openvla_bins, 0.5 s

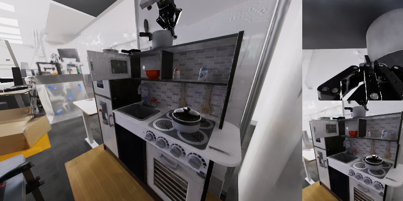R 111 -356 507, 40 60 69, -77 -20 61, 6. Camera 324, -1 -96 -29

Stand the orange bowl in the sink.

127 126 126 127 128 127 106
